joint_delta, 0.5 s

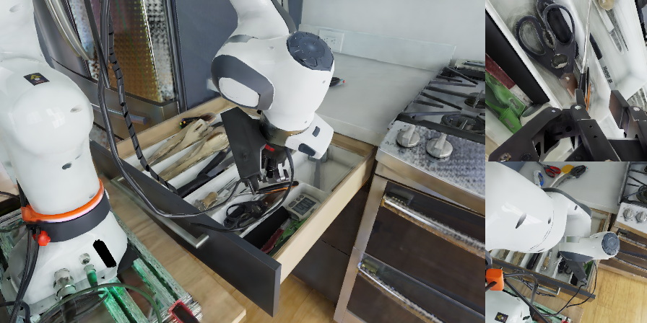R joints 4 -3 -35 -154 42 142 -41, 361 -142 -12, 19 39 -90, 42 80 43, 32. Camera -63 -514 412, 56 59 -57, 72 -70 -2

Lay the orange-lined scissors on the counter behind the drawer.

R525574511519618521417501
